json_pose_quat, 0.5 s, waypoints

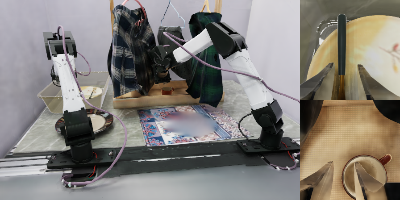R 494 -15 94, 88 -8 -47, -3 -99 11, 27. L 587 467 64, 94 1 -35, 2 -100 1, 28. Camera -544 151 439, 91 -9 -39, -10 -99 0
{"right": {"position": [0.494, -0.015, 0.094], "rotation": [0.055, 0.858, 0.015, 0.510], "gripper": 0.027}, "left": {"position": [0.587, 0.467, 0.064], "rotation": [0.001, -0.823, -0.008, -0.568], "gripper": 0.028}}

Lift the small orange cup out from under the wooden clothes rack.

{"right": {"position": [0.497, -0.021, 0.086], "rotation": [0.060, 0.860, 0.020, 0.507], "gripper": 0.026}, "left": {"rotation": [0.002, -0.825, -0.009, -0.566]}}
